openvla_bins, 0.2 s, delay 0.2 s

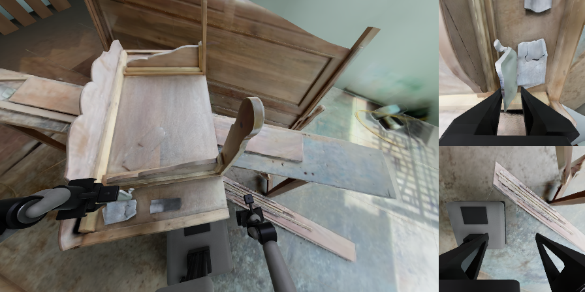R 147 369 692, -12 22 97, 98 -11 14, 89. L -393 177 423, -2 40 91, 11 91 -40, 33. Base. Camera 586, 10 -39 -91

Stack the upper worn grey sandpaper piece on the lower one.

128 128 128 128 128 128 252 128 128 128 128 128 128 0 128 128 128
